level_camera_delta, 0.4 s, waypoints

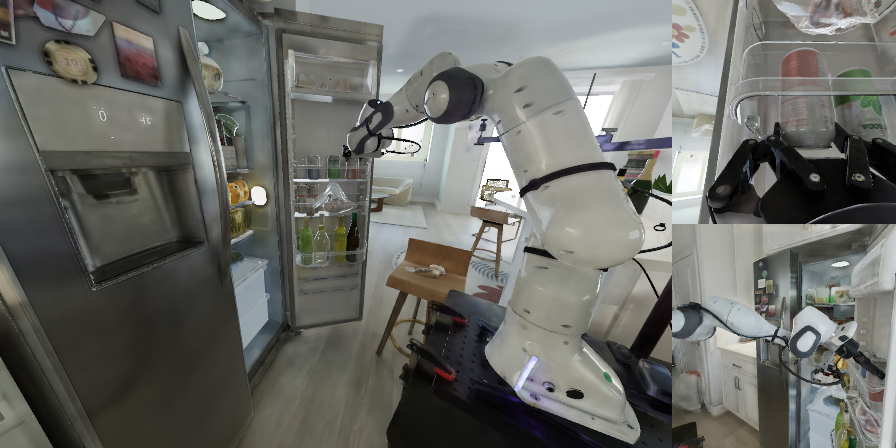R 86 24 1159, -17 61 78, -98 0 -21, 66. Camera 1203, 1 31 95, 100 -3 0

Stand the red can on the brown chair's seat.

R501414496499500500459
